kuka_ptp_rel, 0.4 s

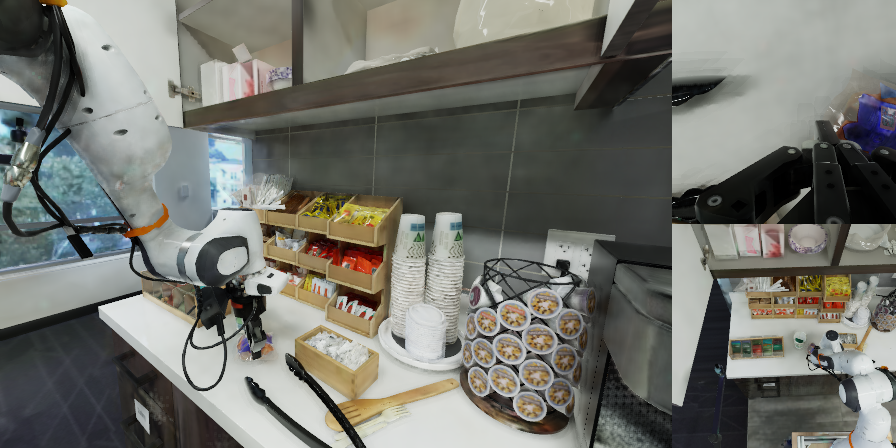R joints 6 24 1 -125 -5 156 33, 580 77 27, 10 -1 -100, 37 93 3, 0. Camera 222 -412 435, 79 59 -16, 60 -80 2

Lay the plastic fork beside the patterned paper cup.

PTP_REL {A1 0.33, A2 0.04, A3 -0.37, A4 0.20, A5 0.45, A6 -0.32, A7 -0.30}
GRIP(0.2)
